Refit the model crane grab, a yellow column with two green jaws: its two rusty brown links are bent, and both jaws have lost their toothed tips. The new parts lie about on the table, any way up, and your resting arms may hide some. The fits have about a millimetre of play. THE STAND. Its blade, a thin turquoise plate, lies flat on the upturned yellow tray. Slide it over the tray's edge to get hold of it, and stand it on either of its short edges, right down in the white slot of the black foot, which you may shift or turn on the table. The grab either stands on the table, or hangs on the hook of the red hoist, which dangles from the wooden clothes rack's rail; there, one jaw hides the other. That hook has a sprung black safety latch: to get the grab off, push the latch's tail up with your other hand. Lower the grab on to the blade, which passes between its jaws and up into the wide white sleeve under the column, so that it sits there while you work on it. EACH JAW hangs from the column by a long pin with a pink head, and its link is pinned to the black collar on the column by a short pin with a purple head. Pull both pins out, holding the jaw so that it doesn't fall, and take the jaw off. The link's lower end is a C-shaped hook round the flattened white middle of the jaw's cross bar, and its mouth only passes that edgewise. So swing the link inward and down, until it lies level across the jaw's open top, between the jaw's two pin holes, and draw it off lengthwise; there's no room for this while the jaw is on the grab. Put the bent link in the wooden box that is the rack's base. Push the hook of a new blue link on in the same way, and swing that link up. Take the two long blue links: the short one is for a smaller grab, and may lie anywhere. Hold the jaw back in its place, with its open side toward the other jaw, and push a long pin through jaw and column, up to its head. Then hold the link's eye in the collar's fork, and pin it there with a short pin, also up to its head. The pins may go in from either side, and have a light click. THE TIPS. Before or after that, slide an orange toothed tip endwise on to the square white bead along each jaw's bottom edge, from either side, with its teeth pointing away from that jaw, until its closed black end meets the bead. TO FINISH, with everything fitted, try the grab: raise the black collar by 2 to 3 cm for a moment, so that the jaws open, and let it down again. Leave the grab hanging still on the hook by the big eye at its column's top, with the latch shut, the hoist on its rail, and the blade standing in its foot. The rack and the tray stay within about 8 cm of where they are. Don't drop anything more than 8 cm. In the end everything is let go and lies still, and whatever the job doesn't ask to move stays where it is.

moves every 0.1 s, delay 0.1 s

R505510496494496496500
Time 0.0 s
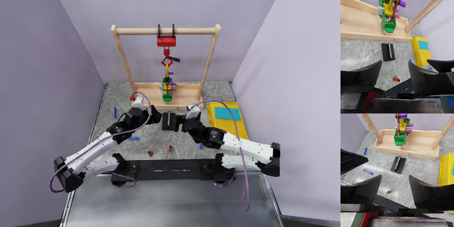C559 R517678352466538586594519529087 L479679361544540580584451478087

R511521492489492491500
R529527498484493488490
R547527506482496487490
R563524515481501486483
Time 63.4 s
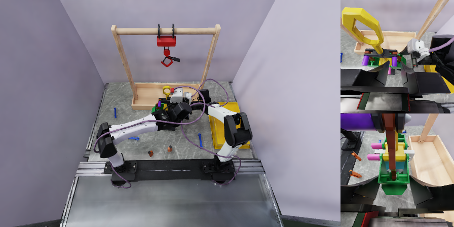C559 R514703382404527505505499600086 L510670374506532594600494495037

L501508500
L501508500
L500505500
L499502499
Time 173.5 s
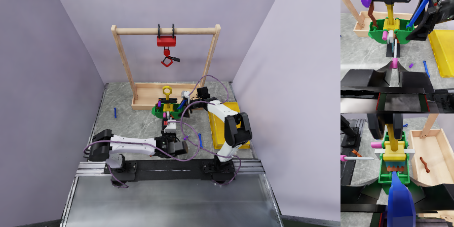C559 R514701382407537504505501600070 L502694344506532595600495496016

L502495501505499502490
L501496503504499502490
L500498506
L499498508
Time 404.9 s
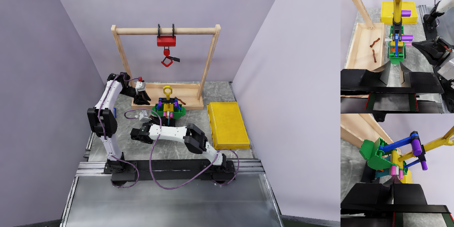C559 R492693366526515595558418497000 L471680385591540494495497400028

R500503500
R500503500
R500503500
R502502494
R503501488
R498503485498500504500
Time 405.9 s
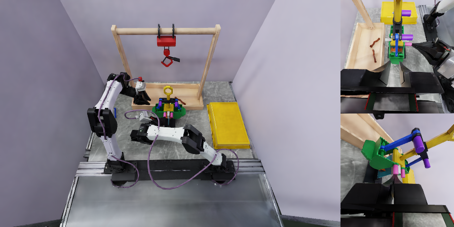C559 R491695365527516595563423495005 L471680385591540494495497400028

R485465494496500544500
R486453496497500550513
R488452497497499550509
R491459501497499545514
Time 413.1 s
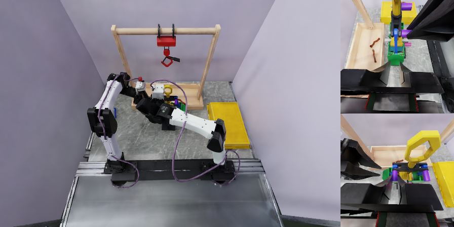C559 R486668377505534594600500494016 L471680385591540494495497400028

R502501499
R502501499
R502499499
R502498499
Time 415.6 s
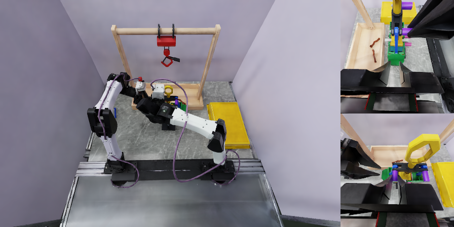C559 R487667377505535594600498495016 L471680385591540494495497400028

hold
hold
R500498501
R500495501
R500495501
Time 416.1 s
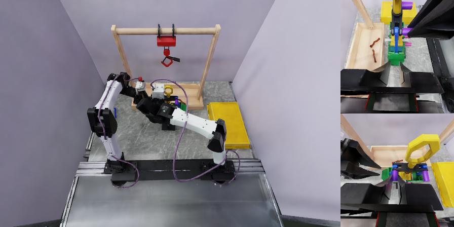C559 R487667377505535594600499495016 L471680385591540494495497400028

R500496500
hold
hold
R500502501
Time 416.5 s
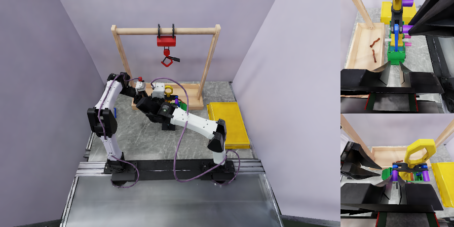C559 R487665377505534594600499495016 L471680385591540494495497400028

hold
hold
R499502500
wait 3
R498506501500501501490
R496510502500501502490
R497515502
R497520502
R498526501500501500490
R501529500499501499490
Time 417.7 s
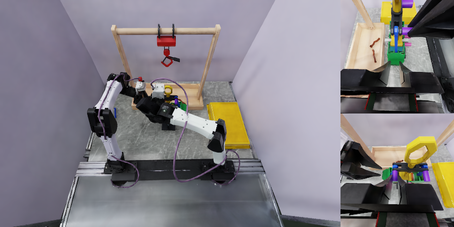C559 R486667377504534594600500495016 L471680385591540494495497400028

R502522499
R502514499
R502508499
R502506499
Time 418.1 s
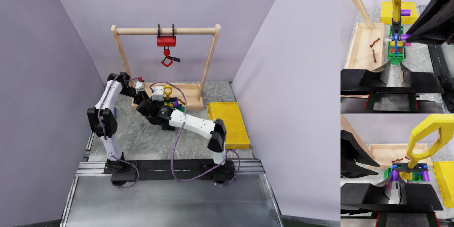C559 R486672377505535594600497495016 L471680385591540494495497400028

R502506499
R502506499
R502506499500501501516
R502504499500501501516
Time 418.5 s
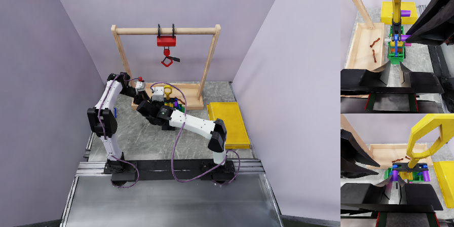C559 R486672377505535594600498495016 L471680385591540494495497400028

R502504500500500499515
R504510498498499495500
R505517497496499492500
R504518497496499491500
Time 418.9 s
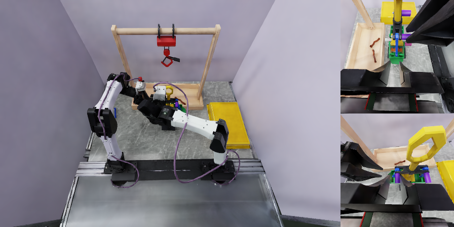C559 R486669378504531595600507494030 L471680385591540494495497400028

R503515498496499492500
R505514498496500493500
R507514498497502494500
R502510490499502497500 L502498498499500499500
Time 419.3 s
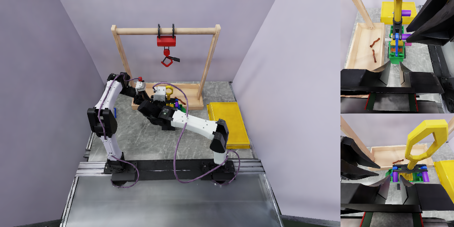C559 R487671377505533594600502494030 L471680385591540494495497400028

R497506482500502500500 L503496496497500498500
R494504475504500504500 L506485496497500493500
R491501470506499507500 L508474496497499489500
R503508471509499507500 L511463499500499486510
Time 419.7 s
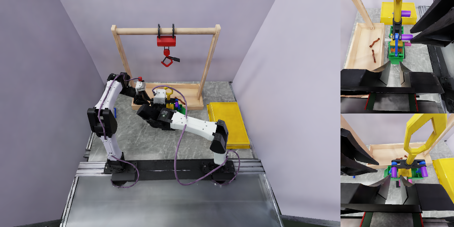C559 R487673372506533594600500494030 L471680384592539493495496400028

R516505475512500510500 L513454503503499485510
R520499483512501511500 L511458504505499487507
R519497486512501513500 L512464503505499488500
R515500487513500512500 L513471501505500489500
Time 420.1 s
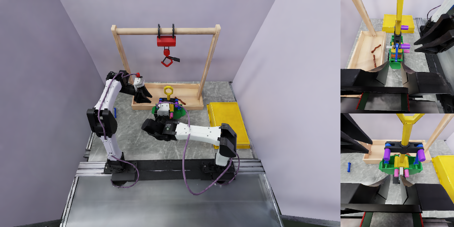C559 R493681363503528596600501496030 L473672385596529494496495400038

R516511485512499509500 L513473500505500490500
R513518483511498507500 L514476498505501491505
R509517484511497508500 L515479498505501491505
R506516485510497509500 L516482497504502491500
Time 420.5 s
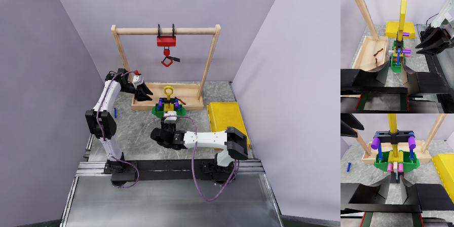C559 R500689358500519598600504499030 L475668386597523497498496400040

R504521489509497508500 L517484496504502491500
R501522494508497509500 L518483497505502491500
R498516497507497508500 L515483498506501492500
R496521502505498505500 L516482498506501492500
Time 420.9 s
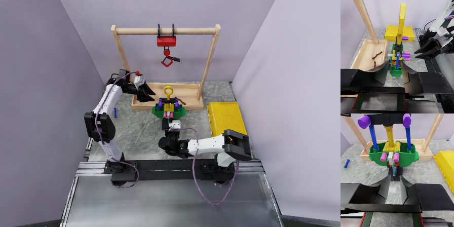C559 R504699354496512599600506503030 L479668385599517497498495400042

R493526505504498501500 L515481499507501492500
R494530506503499499500 L515483499507502492500
R495531507502499498500 L514483499507502492506
R494525508502499499500 L513483500507502493506
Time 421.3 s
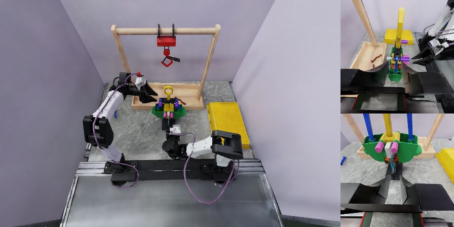C559 R504709354495509599600504504030 L483668385599511497498494400043

R494519509 L511483499507501494505
R495517509502499500500 L510481499508501495500
R495515508 L509482498508501496500
R494511506 L507483498507501496500
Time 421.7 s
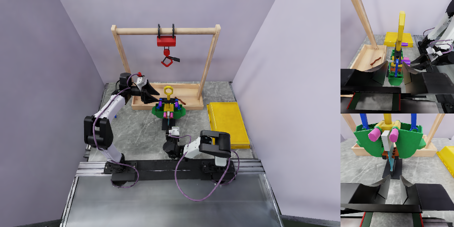C559 R504716356497508600600501503030 L485668385600507497497494400048

R494509506 L508486497506500496500
R494508505 L508490496505500496500
R494510505500497500500 L509491496505500496500
R495512505500497499500 L510489497506500496500
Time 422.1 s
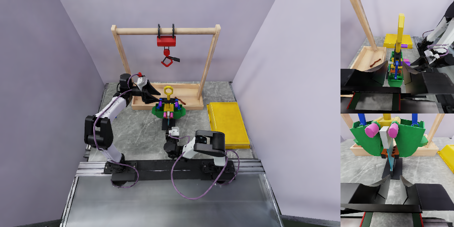C559 R504718357497507600600502503030 L486668385600504496496494400048

R495513505499497498500 L510489498506499496500
R495510504499497498500 L508490499505499497500
R495506503 L506492500505498498500
R494504503 L504492502505498499500
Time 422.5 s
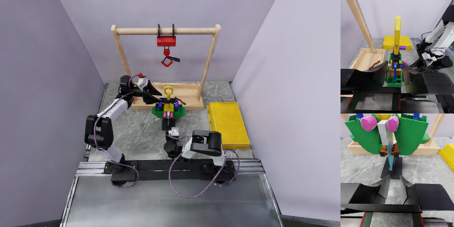C559 R504721358497507600600501503030 L488667383600501494494495400048

R494504502 L503494502504497499500
R494504502 L503494502504498499500
R494504502 L503494502504498499500
R495504502 L503495502504497499500
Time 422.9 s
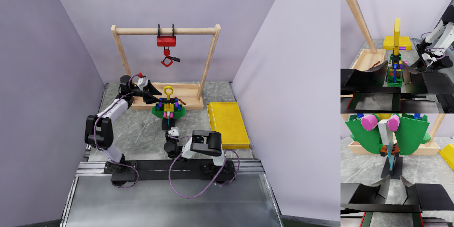C559 R504721358497507600600501503030 L488666383600501494494496400048

R496502502 L502496502503497499500
R497500501 L501497502
R497498501 L500497501
R498498500 L500497501
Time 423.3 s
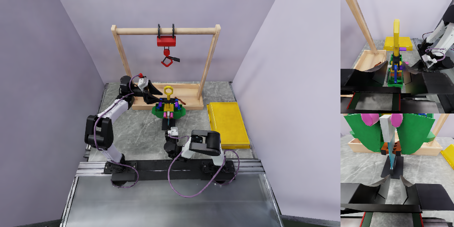C559 R503722358495508600600500505030 L489666383600500495495498400048

R499498500 L500498500
hold
hold
hold
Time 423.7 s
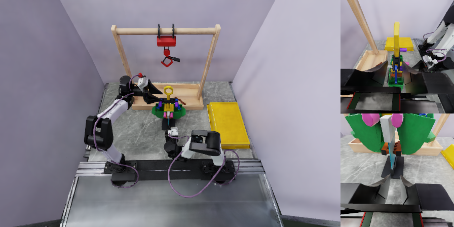C559 R503722358494508600600500506030 L489665384600500496496500400048

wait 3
R497500507500503500500 L510501500
R495502514500505499500 L519501501500499500500
R491503522500507499500 L528501499
R493507524499507497500 L530501499500499500500
R496507518499506496500 L523501502
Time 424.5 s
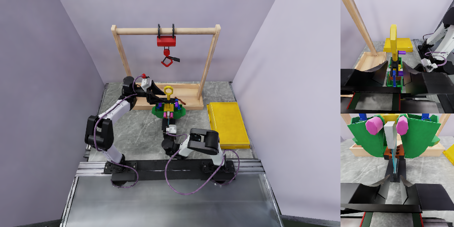C559 R499721363498507600600503502030 L495665381600500495495500400048

R498506515499504496500 L519500505500499501500
R500507513499503497500 L516500507
R501507514499502497500 L515500508
R502507512499502496500 L514501508
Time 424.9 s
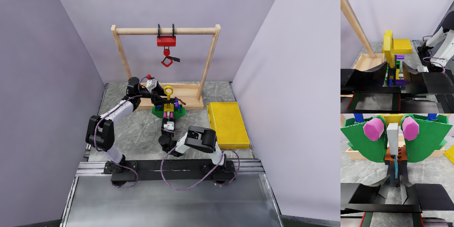C559 R498721368503507600600503497030 L501664380600500495495499400048

R501506510499500496500 L509503509
R500506509499499497500 L505504510
R500506509499499497500 L503503511
R500505510 L502502510
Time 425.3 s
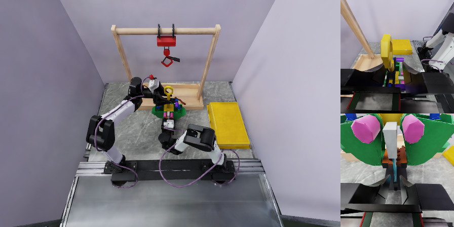C559 R499722371505507600600501495030 L503664379600501495495498400048

R499503508 L502502510
R498503504 L502502509
R498502502 L502502508
R498502501 L501502505
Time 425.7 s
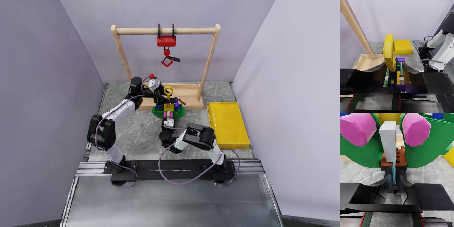C559 R499723374506507600600500494030 L504665381600501495495499400048

R498502501 L500500502
R498502501
R499502500
R499502500
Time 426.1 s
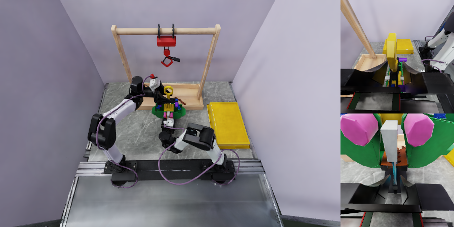C559 R499723374505508600600500495030 L504665382600501496496499400048

hold
hold
L500499500500500499460
L500499500500500499460
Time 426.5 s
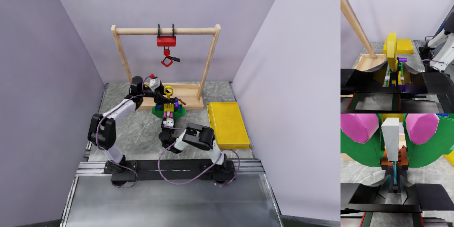C559 R499723374504508600600500496030 L504665382600501496496499400048

L500499500502500499463
L500498500503500499484
R500500500500500500470 L500497498505501499484
R500500500500500500470 L499497496507501499484
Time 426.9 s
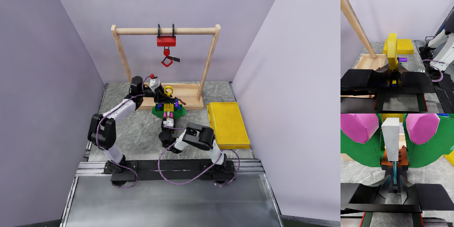C559 R499723374504508600600500496030 L504665382600501496496500400018

R500500500500500500479 L499495494509501499490
L498493493510500498490
R500501499 L498490493511500498490
R500502499 L498487492511500498490
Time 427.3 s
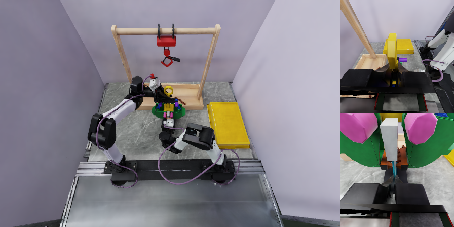C559 R499723374505508600600500495003 L504665382600501496496500400018

R500502499 L498483492511500498490
R500502499 L498480492512501498490
R500502499 L498476492512501498490
R500502499 L498472492512501498490
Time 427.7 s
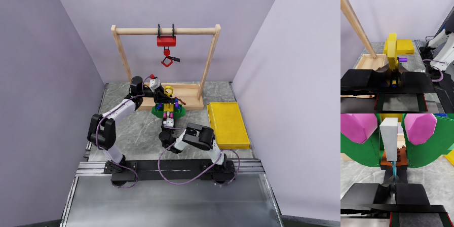C559 R499723374505508600600500495003 L504665382600501496496501400018

R500502499 L498468492512500498490
R500502499 L498464493512500498490
R500502499 L498460493512500497490
R500502499 L498458492512500497490
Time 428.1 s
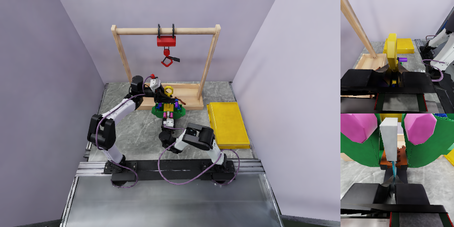C559 R499723374505507600600500495003 L504665382600503496496500400018

R500502499 L497456492512500496490
R500502499 L497453492512500495490
R501502499 L497450492513501495490
R501502499 L497447492513501494490
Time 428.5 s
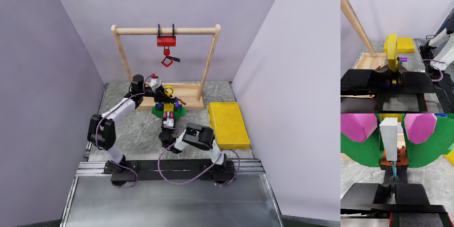C559 R499723374505507600600500495003 L504665382600505497497499400018

R501502499 L497447491514501494490
R501502499 L498448490515502493490
R501502499 L498448489515502493490
R501502499 L498448489515502493490
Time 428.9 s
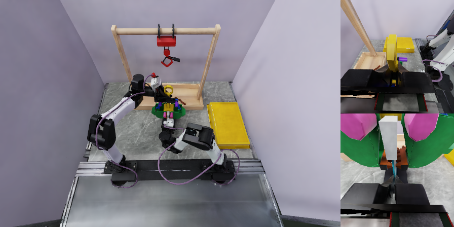C559 R499723374505507600600500495003 L504665382600506498498498400018

R501502500 L498448489515502493490
R501502500 L498448489515502493490
R501502500 L498449490515502493490
R501502499 L497454489515502494490
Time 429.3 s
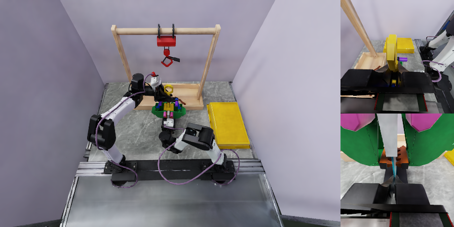C559 R499723374505507600600500495003 L504664383600505498498498400018

R501502499 L497464491514502495490
R501502499 L499478494511502496490
R502502500 L500495499506501498490
R502501500 L502509505
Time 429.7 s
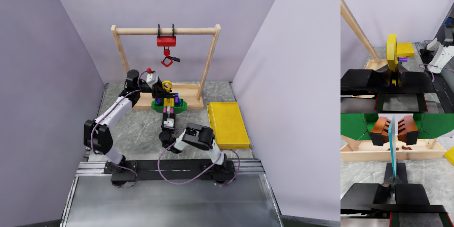C559 R499723374505507600600501495003 L503649378600500495496511401018

R501502500 L502514508
R501502499 L502514509
L502514508
L502514508
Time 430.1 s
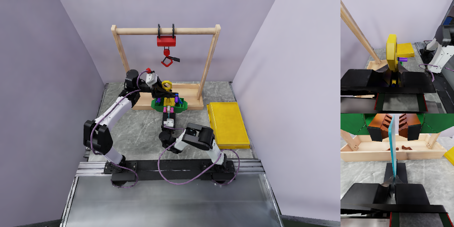C559 R499723374505507600600501495003 L503648378600499495495512401018

L502514507
L501513506
L500509504
L500505502
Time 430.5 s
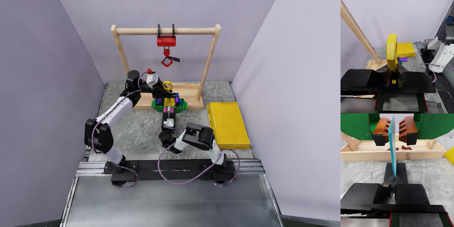C559 R499723374505507600600501495003 L504651379600499495495512401018

hold
hold
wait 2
L499493499493501502490
L499487498487501503490
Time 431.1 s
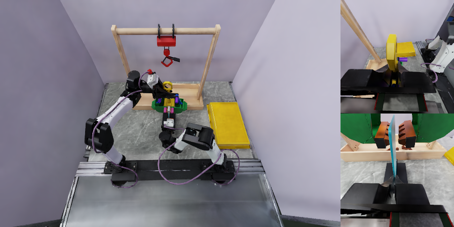C559 R499723374505507600600501495003 L504652380600500496496511401018

L499472501486501503490
L500457502488501502490
R501501500499500498526 L493451511492494500490
R501501500499500498526 L487452518495487499490
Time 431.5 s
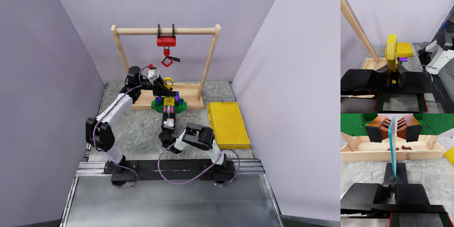C559 R499723374505507600600501495003 L504649381600502496496503400018

R503501500499501498523 L479467520495477499490
R502495501501503502500 L474479521493470499490
R500491494502503505500 L471484517493464499490
R500490486502504505500 L469481509495462499490
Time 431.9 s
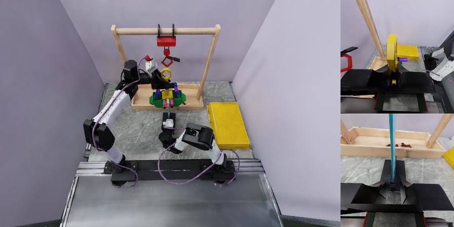C559 R500727373504510599600494496028 L501640389599502516516501401018

R499489476502503505500 L469474503498461498490
R499486469503503505500 L470469502501461497490
R498480467504503507500 L472468503504462496490
R497472468505504509500 L474470503504463495490
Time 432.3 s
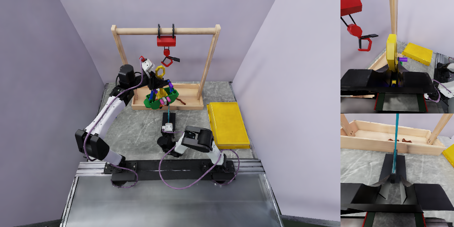C559 R500730366502512599599490499028 L492639393586507551551499414018

R496469475505505512500 L475473506505464494490
R497470481504505512500 L474473509506465493490
R499475490504506511500 L474473512507466492490
R499477497504506510500 L475471514509467491490
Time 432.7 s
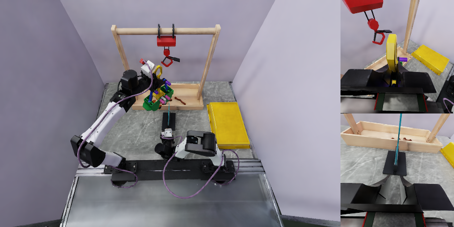C559 R499728357501511599600491500028 L488641395566510575575501434018

R497477501504506510500 L477471516511468490490
R494475502504505511500 L479472519512470489490
R492474502505504511500 L482477525513472487490
R490471503505504512500 L485482532514473486490
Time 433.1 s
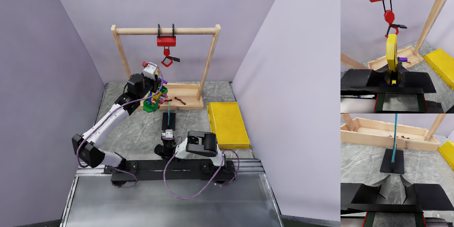C559 R501729356503512599599489499028 L484644399545512589589505454018

R490473503505503512500 L488495541514474487490
R493479502503502509500 L489506545512475488490
R497489501502501505500 L492516546510478490490
L495518545509480490490
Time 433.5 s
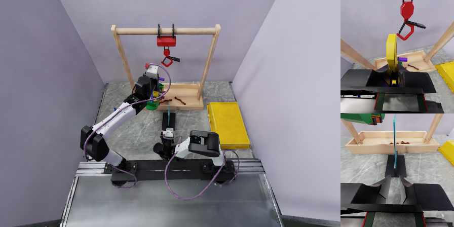C559 R498722357505508600600501495028 L480654410520509598598507480018

R500504499 L497510542510484490490
R500505499 L499501539511488490490
R501506499499499497500 L500484535512491489490
R501506500499500497500 L498468534513493488490
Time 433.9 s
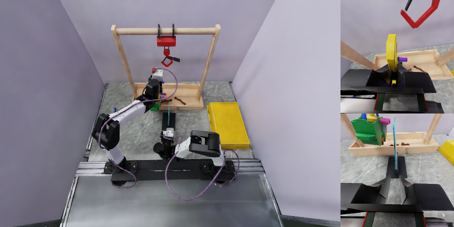C559 R498721357505507600600503495028 L481672421507515599599511492018

R501506500499500497500 L496452534515494487490
R501506500 L496441533517495487490
R500505500 L496440530517496487490
R500504500 L497446527516497488490
